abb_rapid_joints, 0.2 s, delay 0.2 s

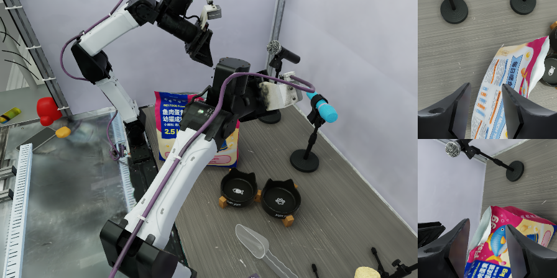R joints 40 76 94 -35 11 55, 305 -46 427, 84 47 -28, 10 -64 -76, 45. L joints -16 71 101 -65 -3 -6, 288 228 384, 80 -18 -57, -17 -98 7, 34. Camera 8 -529 843, 24 65 -72, 94 -34 0
T_ROB_R: MoveAbsJ [40.4,75.5,93.8,-35.0,11.3,55.0], vmax, fine, tool0;
T_ROB_R: g_MoveTo 44.7;
T_ROB_L: MoveAbsJ [-15.7,70.8,100.8,-64.7,-2.5,-6.4], vmax, fine, tool0;
T_ROB_L: g_MoveTo 34.5;

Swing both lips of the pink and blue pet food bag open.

T_ROB_R: MoveAbsJ [54.6,77.5,96.9,-42.7,21.6,68.4], vmax, fine, tool0;
T_ROB_R: g_MoveTo 44.2;
T_ROB_L: MoveAbsJ [-19.2,76.0,105.3,-69.7,-1.6,-3.3], vmax, fine, tool0;
T_ROB_L: g_MoveTo 33.7;
